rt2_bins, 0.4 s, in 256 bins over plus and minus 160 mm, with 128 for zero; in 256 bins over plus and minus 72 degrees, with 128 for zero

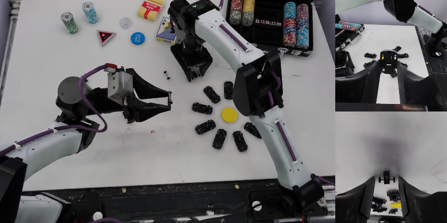R 422 -89 13, 0 1 -100, 38 -93 -1, 46. L 244 18 209, 2 -100 8, -100 -2 0, 28. Camera -24 28 803, 37 -2 -93, -7 -100 0

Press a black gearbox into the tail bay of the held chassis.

0 128 128 128 128 127 128 255 127 140 140 126 128 128 255
